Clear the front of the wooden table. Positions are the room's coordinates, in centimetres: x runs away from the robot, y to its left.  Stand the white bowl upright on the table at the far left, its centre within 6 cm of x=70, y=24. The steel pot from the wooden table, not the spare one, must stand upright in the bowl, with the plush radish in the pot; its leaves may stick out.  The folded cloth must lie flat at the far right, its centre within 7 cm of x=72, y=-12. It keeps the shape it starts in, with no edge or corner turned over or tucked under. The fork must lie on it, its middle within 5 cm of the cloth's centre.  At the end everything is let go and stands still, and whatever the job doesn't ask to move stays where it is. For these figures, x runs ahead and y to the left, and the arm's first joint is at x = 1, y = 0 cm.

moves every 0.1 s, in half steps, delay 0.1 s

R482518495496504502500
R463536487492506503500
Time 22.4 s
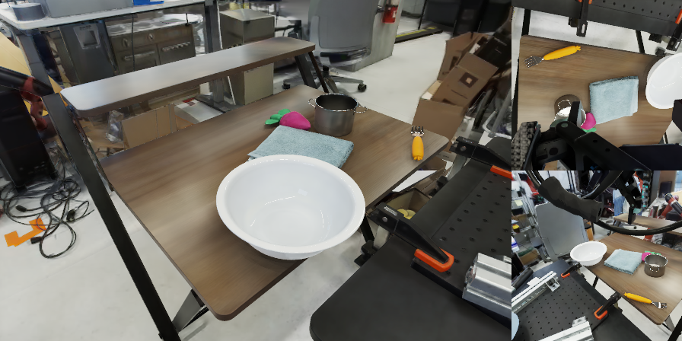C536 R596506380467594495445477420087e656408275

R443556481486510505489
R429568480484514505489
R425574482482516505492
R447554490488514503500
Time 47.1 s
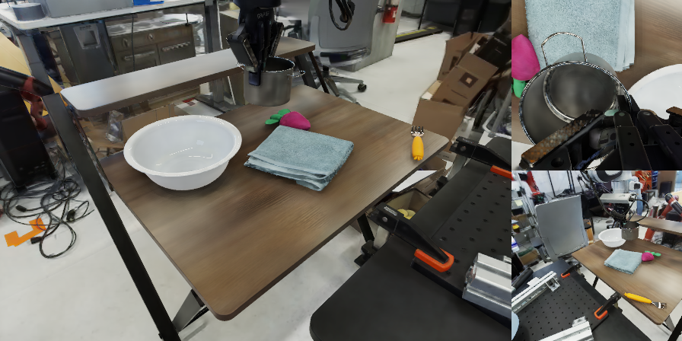C536 R501550393496600499448497414003e571429311

R442478467503504490497
R440478467503504490497
R436476467503504490497
R429476462503504492497
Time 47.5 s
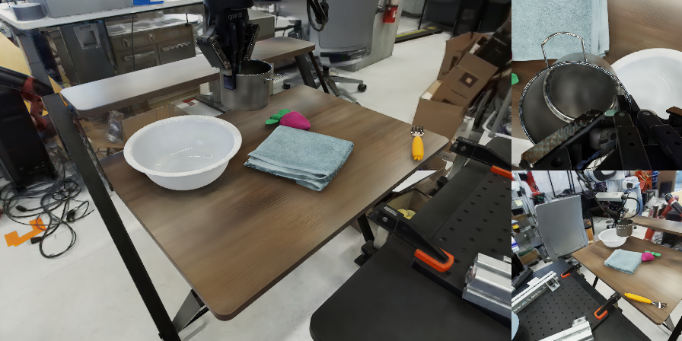C536 R491549386496600499448497414003e569432310

R442476471503504492497
R440476469503504490497
R436476467505504490497
R427474464505504490497
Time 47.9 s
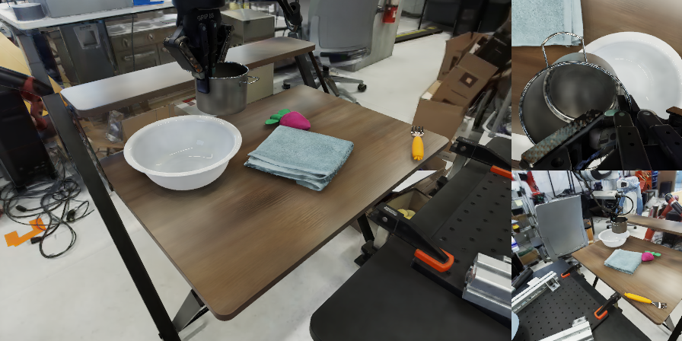C536 R481548380496600498448496414003e566435308

R440476471505504492497
R446494474505504490497
R455508480505504490497
R459516483505504490497
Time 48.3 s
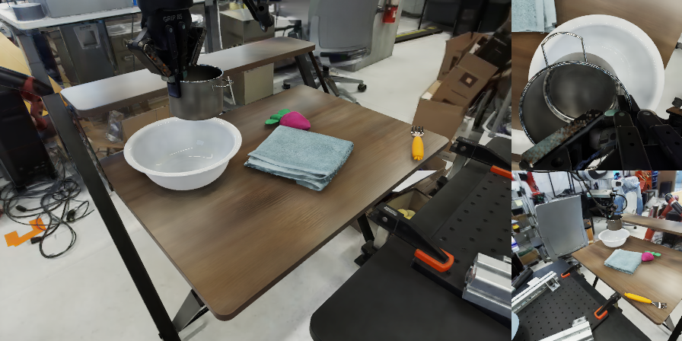C536 R471548375496600498448496414003e562440307

R461516485505504492497
R473506492505504492497
R482504499505504492497
R492502503504504494497
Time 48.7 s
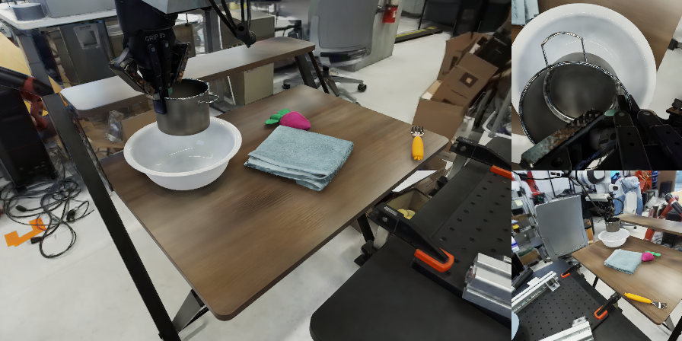C536 R466553372497600498449497414003e559445307

R498500504504504494497
R498500504502504494497
R496500504502504496497
R496500506502506496497
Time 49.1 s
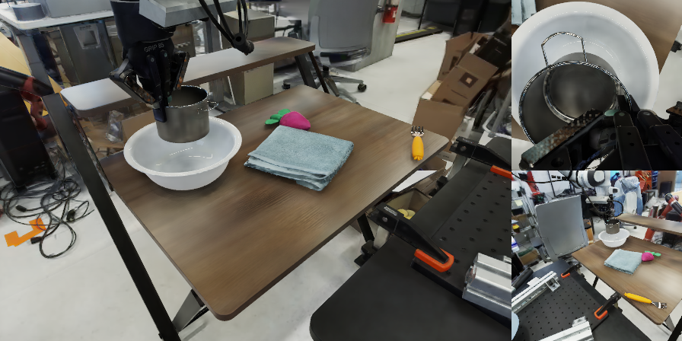C536 R465556371499600499449498414003e558447307

R496500506504506498497
R494494506504506498497
R492488505504504498497
R492484505504504498497
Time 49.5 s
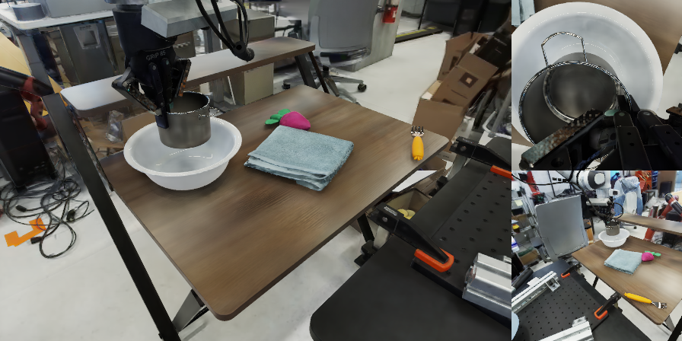C536 R466559371500600499449499414003e557449308

R492482505504504498497
R494482506504506498497
R494482506504506498497
R496482506
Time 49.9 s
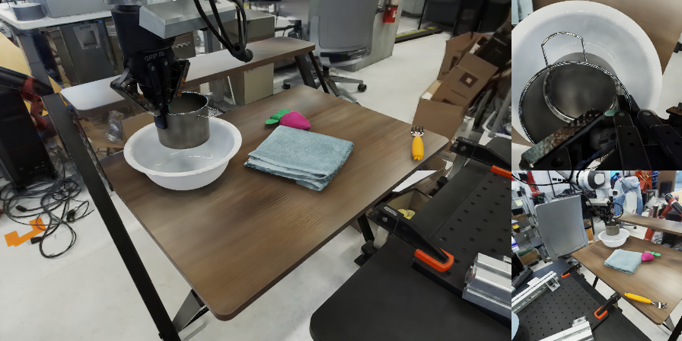C536 R465559371499600499448499415003e557449308

R500486506
R504492504
R508496501
R508498501
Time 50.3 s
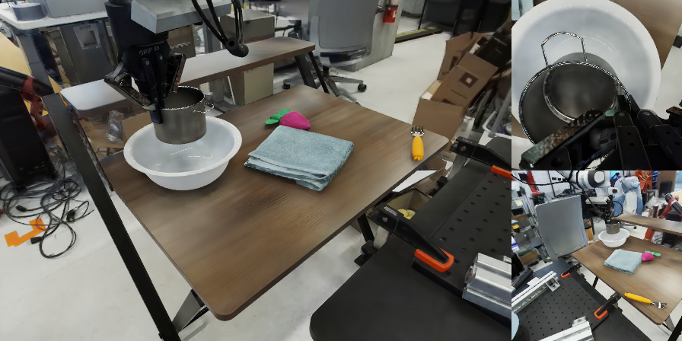C536 R464557372499600501447500415003e557449308

R506500498
R504498500
hold
hold
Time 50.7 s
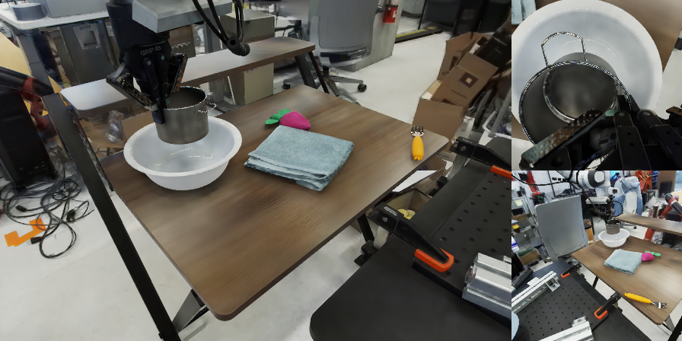C536 R465557372500600501447501415003e557449308

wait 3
R502520500
R504540502
R504566502
R502580504
R496576504
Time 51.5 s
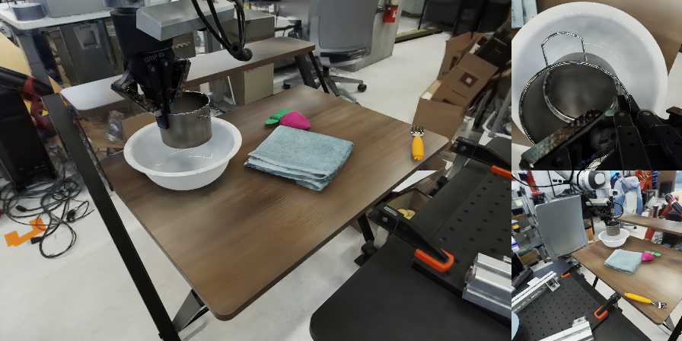C536 R466561372502600500447502416003e556450308

R490568503500498506497
R484556503499498508497
R482546503499498508497
R482540503499498508497
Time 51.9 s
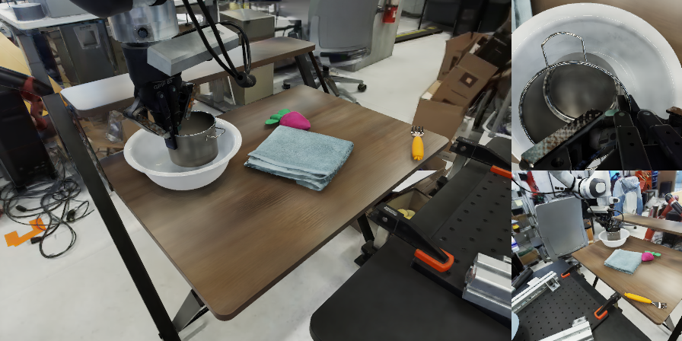C536 R467570372504600501447503415003e555455309

R482534503497498508497
R482526503497500508497
R482526503497500508497
R480526502497500508497
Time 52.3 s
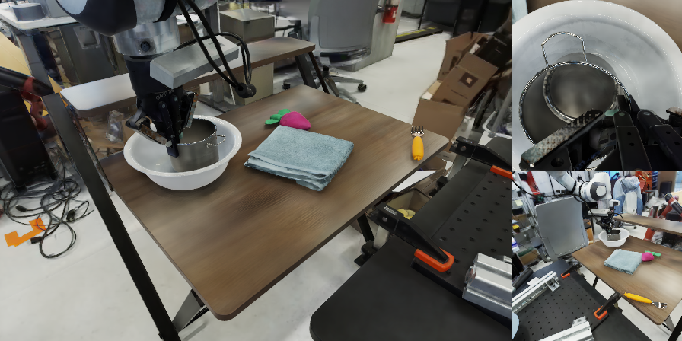C536 R468573372504600501447503415003e554457310

R480530500497500508497
R482530501499500510497
R482526501499500510497
R482520501499500508497
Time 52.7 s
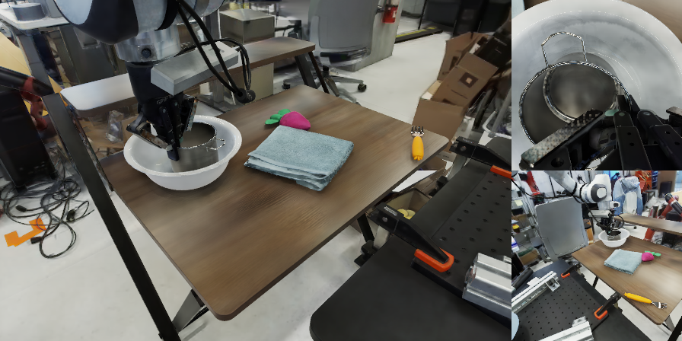C536 R467576373504600501447503415003e554458310

R484514499497500508497
R484510499497500508497
R484510499497500508497
R484510499497500508497
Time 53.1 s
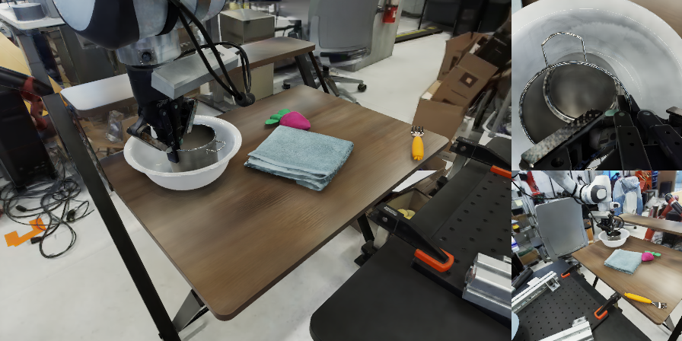C536 R467577373503600501447503415003e554459310

R488510501498498506497
R492508501
R496506502
hold
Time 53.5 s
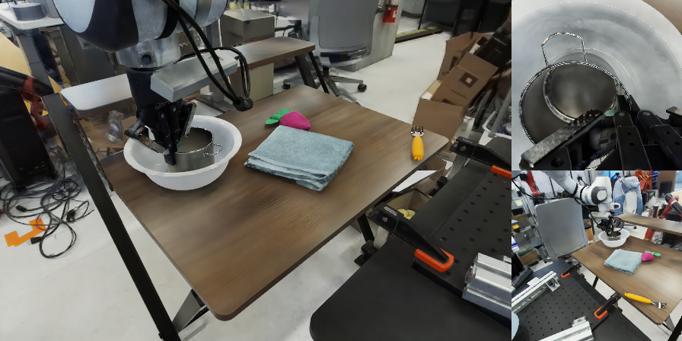C536 R465578372501600500447500415003e553460311

hold
hold
hold
hold
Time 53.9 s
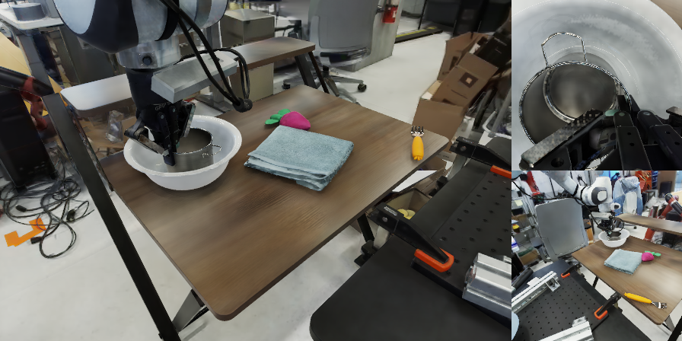C536 R465578373500600500447500415003e553460311

hold
R502500498500500500527
R502500498500500500527
R502500498500500500525
R502500498500500500516
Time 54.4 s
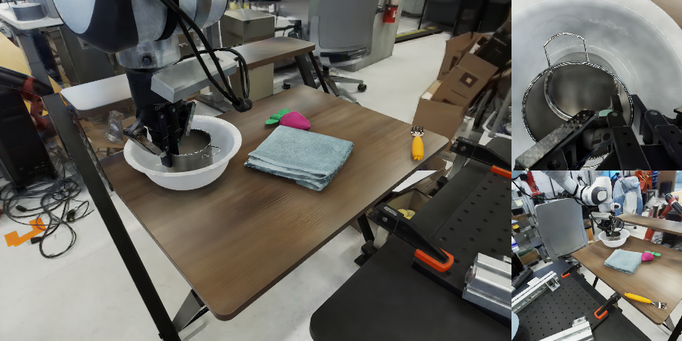C536 R465578373500600500447500415018e553460311

R502500498500500500507
R502500500
R502500500
R502500498
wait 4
R502474498
R502448498
R513410509498502498500
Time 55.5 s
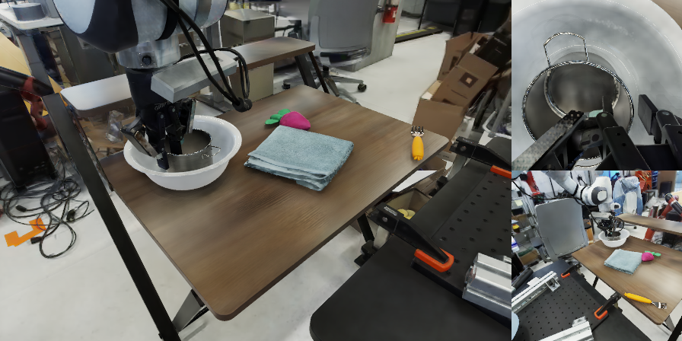C536 R465577373500600500447500415030e554460311

R529378518496504494500
R555392536495506490509
R574416550495506488509
R586446557495504488507
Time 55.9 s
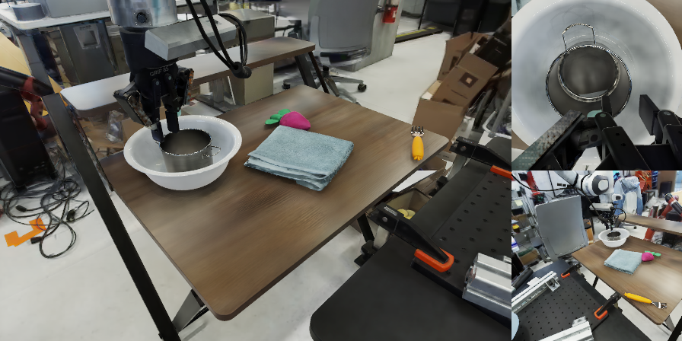C536 R465564376499600499446499416036e556454312

R593472564495504488509
R593482566495504488509
R591484563495504488506
R589480563495504488508
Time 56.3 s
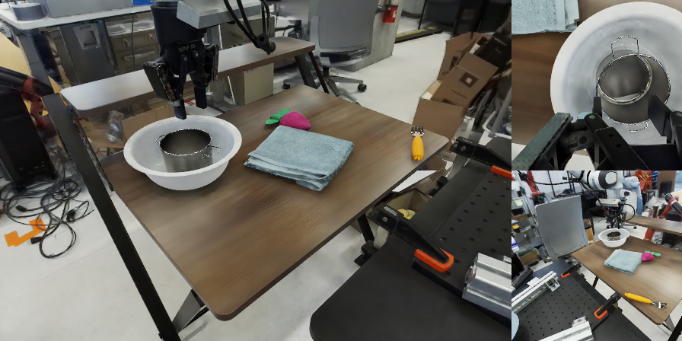C536 R476560387502600497443498418048e559450316

R587478563495504488508
R587476561495502488508
R587476563495502488510
R587476563495504488509
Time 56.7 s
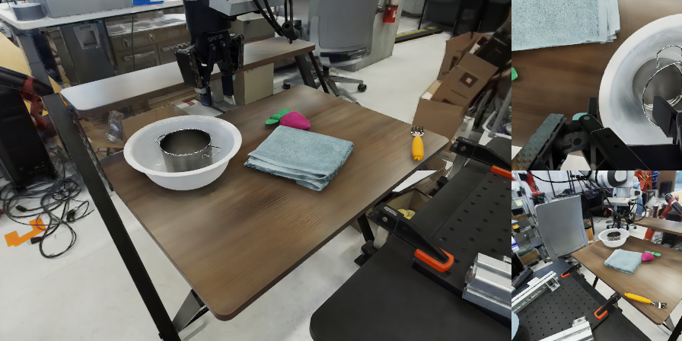C536 R487560397504600495441498419058e562449321

R585476563495504488506
R583476563495504488509
R581476565495504488509
R579476566495502488509
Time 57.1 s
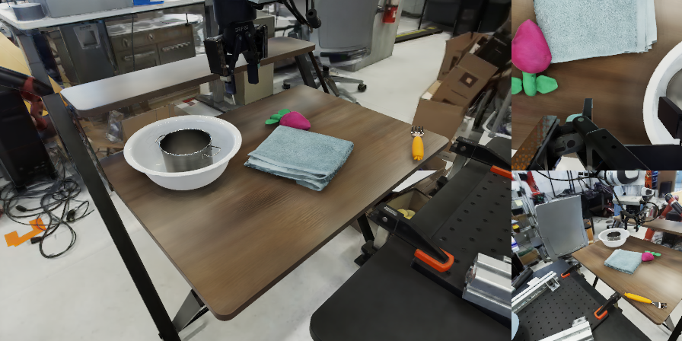C536 R499558408507599492439498421071e565448327

R579476570495502488511
R577476572495502486508
R576480574495504486506
R554486554497502488500
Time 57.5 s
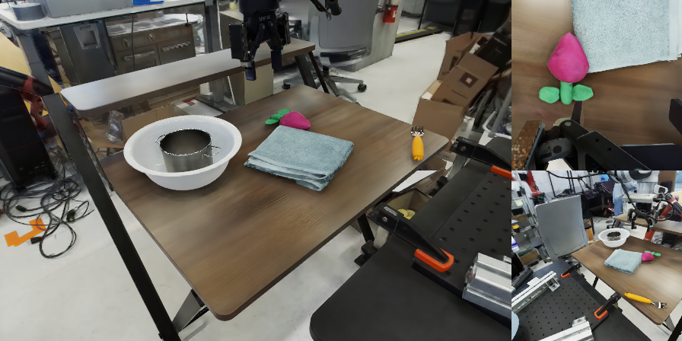C536 R509556417509599489437497422082e568448331

R548506548499502488505
R543522540499500488505
R541530535499500486500
R539530533499500488500
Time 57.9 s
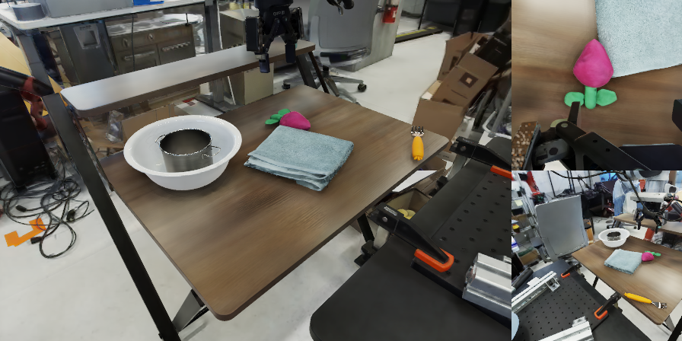C536 R516556423511599487436497423087e570450336

R532520529499500488500
R522516520499500490500
R515514513501498492500
R511516509501498492500
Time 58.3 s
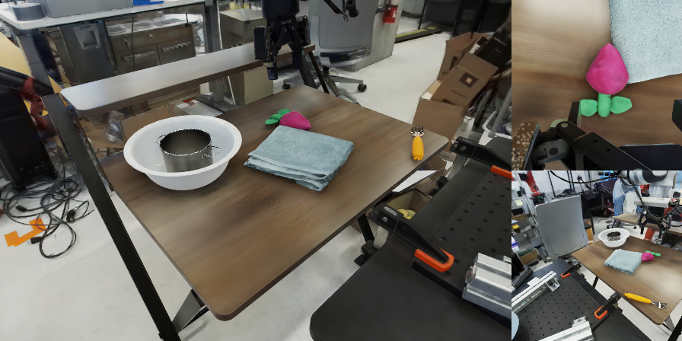C536 R520561425513598487435498424087e570453338

R511516509501498492500
R509518509500498494500
R509520509500500494500
R507518511
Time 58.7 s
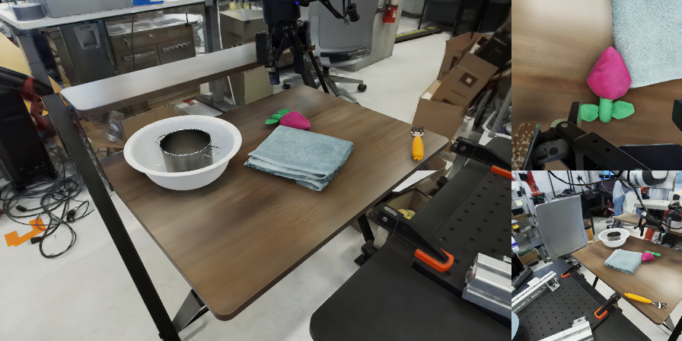C536 R521563425514598486436498423087e569454338

R505514512
R503508512
R503504514
R501502514
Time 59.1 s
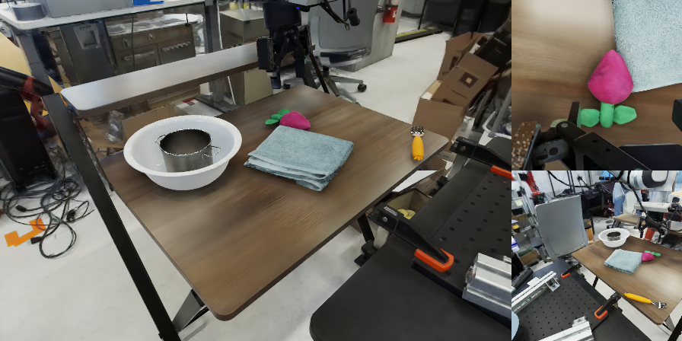C536 R521565425515598485436498423087e569455338

R501500514
R501500514
R501502512
R503502510
R502502504
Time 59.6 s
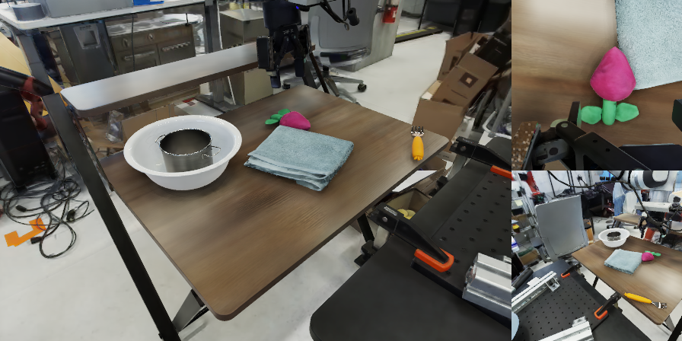C536 R521565426515598486436499423087e569455339

hold
hold
R500496496
R502496496
